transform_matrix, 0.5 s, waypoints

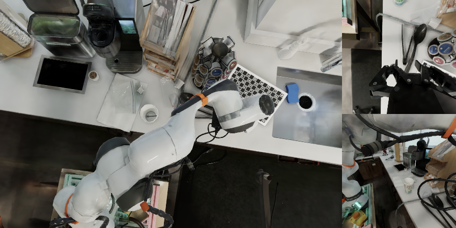R 464 -488 134, 1 24 -97, 100 1 2, 63. Camera 276 -288 1127, 17 2 -99, 13 -99 0
matrix: -0.009 1.000 0.014 0.464 0.970 0.005 0.244 -0.488 0.244 0.016 -0.970 0.134; gripper: 0.063

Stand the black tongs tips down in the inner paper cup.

matrix: 0.049 0.999 0.013 0.470 0.965 -0.050 0.258 -0.506 0.258 0.000 -0.966 0.129
